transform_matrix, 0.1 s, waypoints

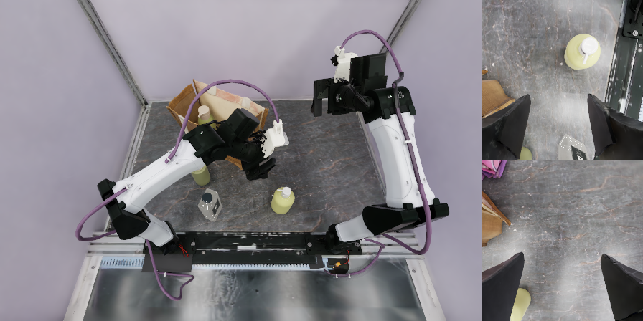R 374 -246 355, 76 13 -64, 17 -99 0, 86. L 199 -38 274, 11 -72 -69, -99 -16 2, 65. Camera -114 19 864, 49 2 -87, 0 -100 -2
right matrix: 0.630 0.166 0.759 0.374 0.103 -0.986 0.131 -0.246 0.770 -0.004 -0.638 0.355; gripper: 0.086
left matrix: 0.121 -0.987 0.105 0.199 -0.677 -0.160 -0.719 -0.038 0.726 0.016 -0.687 0.274; gripper: 0.065

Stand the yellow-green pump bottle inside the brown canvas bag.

right matrix: 0.628 0.173 0.759 0.374 0.113 -0.985 0.131 -0.246 0.770 0.003 -0.638 0.355
left matrix: 0.071 -0.995 0.068 0.182 -0.695 -0.098 -0.712 -0.069 0.715 0.004 -0.699 0.244; gripper: 0.066
